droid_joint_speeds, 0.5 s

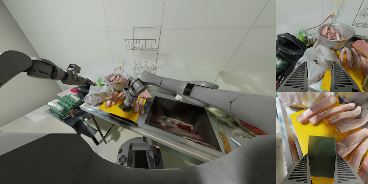R joints -21 -17 -75 -87 104 -59 -45, 290 133 76, 33 32 -89, 69 -73 -1, 81. L joints 82 73 -18 -108 -93 65 20, 364 442 271, 74 -4 -67, -6 -100 0, 79. Base. Camera -227 26 608, 82 0 -57, 0 -100 1

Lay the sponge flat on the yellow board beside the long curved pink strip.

[0.10, 0.37, -0.09, 0.44, -0.17, 0.02, 0.22, 0.65, 0.00, 0.00, 0.00, 0.00, 0.00, 0.00, 0.00, 0.33, 0.000, 0.000, 0.000]
